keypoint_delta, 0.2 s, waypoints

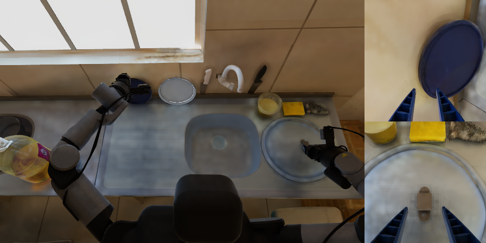R 531 992 374, 0 78 62, 100 -1 2, 49. L -294 883 664, 1 65 76, -1 76 -65, 28. Camera 1213, -4 89 46, 100 4 0

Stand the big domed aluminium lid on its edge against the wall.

R497519511509500499495501496 L491480468510512485504499502
